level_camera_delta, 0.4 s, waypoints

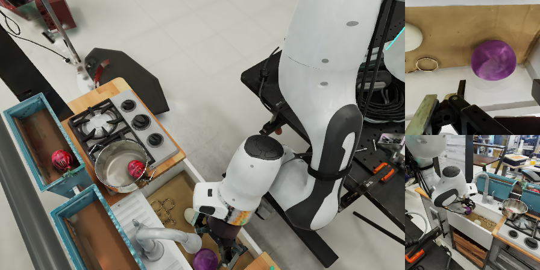R 15 721 90, -28 87 -40, 65 -14 -75, 81. Camera 815, 0 86 51, 100 0 0

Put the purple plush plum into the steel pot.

R494543487501498500499
